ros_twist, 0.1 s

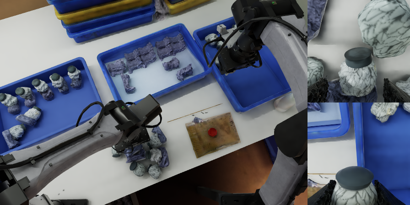R 422 -247 138, 5 0 -100, 30 -95 1, 43. L 211 71 42, -2 1 -100, 34 -94 -2, 60. Camera 103 2 702, 35 -1 -94, -2 -100 0

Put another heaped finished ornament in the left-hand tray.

right_twist: {linear: {x: 0.098, y: -0.108, z: 0.002}, angular: {x: 0.00, y: -0.03, z: 0.08}}
right_gripper: {position: 0.036}
left_twist: {linear: {x: -0.001, y: 0.001, z: -0.043}, angular: {x: -0.02, y: -0.02, z: 0.00}}
left_gripper: {position: 0.059}
